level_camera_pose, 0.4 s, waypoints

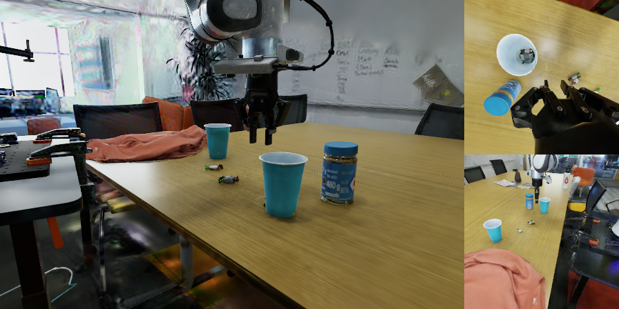R 67 129 702, 1 100 -1, -81 1 58, 37. Camera 267, 0 23 97, 100 0 0
R517532425501600499419501558037

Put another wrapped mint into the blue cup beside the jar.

R504538455500600500435500576036
